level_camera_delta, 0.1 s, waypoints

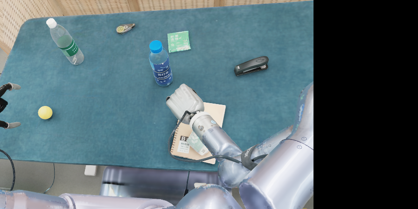R -26 723 337, -3 100 4, -69 -5 72, 88, tips -26 79 128, -35 160 132, -33 84 76, -47 88 63, -61 83 52. L -530 625 348, 52 77 37, 12 -49 86, 96, tips 5 77 133, 17 163 142, 24 80 83, 42 84 81, 55 82 65. Camera 858, -14 88 45, 99 16 0

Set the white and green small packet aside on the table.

R515534470500500500508t500500500i500500500
